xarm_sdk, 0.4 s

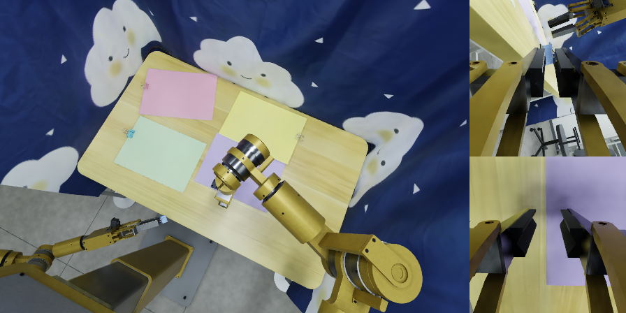R 393 -196 61, 0 0 -100, 100 3 0, 28. L 196 -2 35, 66 -75 0, -26 -22 94, 11. Camera 333 -240 893, 22 10 -97, 43 -90 1
right.set_servo_cartesian([393.0, -195.8, 60.9, -179.9, 0.0, 91.5])
right.set_gripper_position(257)
left.set_servo_cartesian([195.5, -2.2, 35.0, 89.9, -20.0, 41.3])
left.set_gripper_position(99)

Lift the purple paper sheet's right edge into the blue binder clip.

right.set_servo_cartesian([394.6, -196.5, 53.8, -179.8, -0.1, 92.4])
left.set_servo_cartesian([195.4, -2.1, 35.0, 89.9, -20.0, 41.3])
left.set_gripper_position(44)
